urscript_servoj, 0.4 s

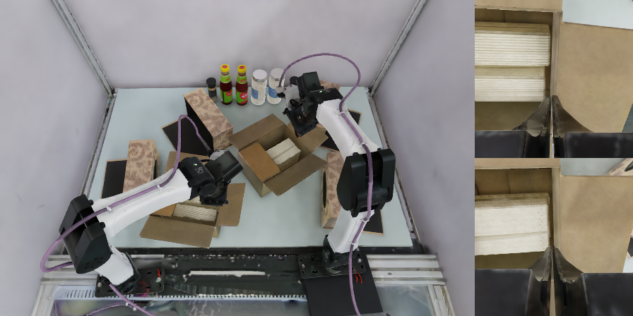R joints 7 104 91 -54 -5 -21, 403 -257 158, 40 13 -91, 46 -88 8, 0. L joints -58 95 78 -57 -13 -45, 189 26 139, 33 -12 -94, -20 -98 5, 0. Camera -139 -14 951, 50 -3 -86, -8 -100 -1
servoj([0.1163, 1.8128, 1.5940, -0.9399, -0.0835, -0.3583]) # right
rq_move(255) # right
servoj([-1.0156, 1.6547, 1.3545, -0.9969, -0.2280, -0.7846]) # left
rq_move(255) # left

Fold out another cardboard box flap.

servoj([0.0714, 1.8974, 1.6152, -1.0346, -0.5155, -0.3420]) # right
rq_move(254) # right
servoj([-1.0621, 1.7638, 1.3896, -1.2063, -0.5715, -0.8232]) # left
